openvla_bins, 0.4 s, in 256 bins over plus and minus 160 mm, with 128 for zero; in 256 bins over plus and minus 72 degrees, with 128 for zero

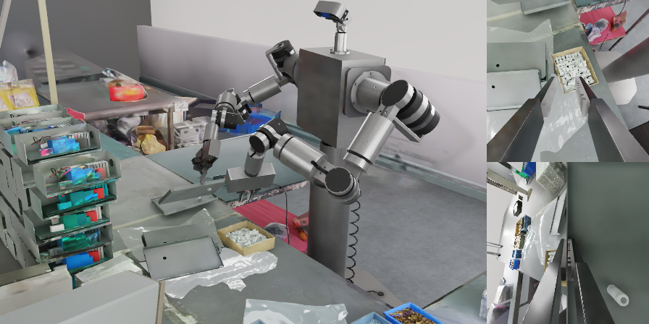R -153 73 1930, -12 86 -50, -46 40 79, 2. L 4 118 1712, -14 60 79, 96 -12 27, 22. Camera 924, 0 -94 -34

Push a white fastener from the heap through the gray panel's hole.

107 168 220 175 123 143 0 128 128 128 128 128 128 73
